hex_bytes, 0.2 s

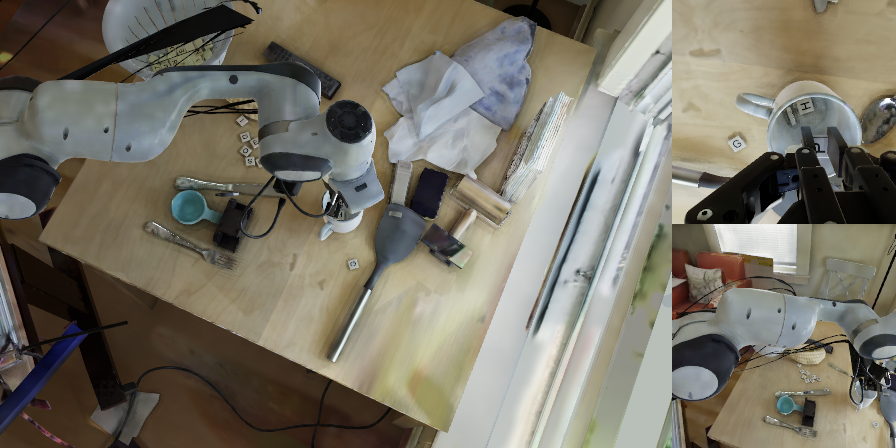R 19 1270 436, -2 100 0, 28 1 96, 17. Camera 1395, 1 96 29, 100 -1 0

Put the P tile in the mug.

7CF7FC92D7FE7F5802FFE
